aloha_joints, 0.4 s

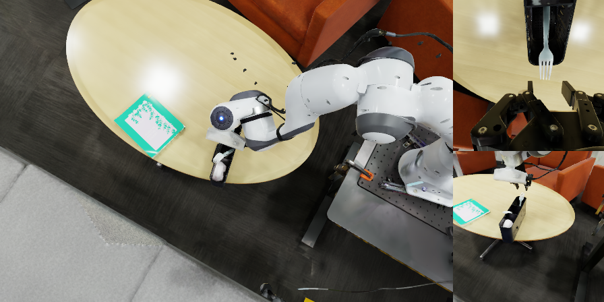R joints 19 52 -4 -94 -35 137 123, 641 98 165, 5 -42 -90, 99 16 -2, 49. Camera 421 570 1487, 13 -24 -96, -87 -50 0
[0.323, 0.916, -0.062, -1.640, -0.605, 2.390, 2.152, 0.56]

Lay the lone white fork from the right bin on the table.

[0.327, 1.000, -0.091, -1.606, -0.627, 2.463, 2.158, 0.56]
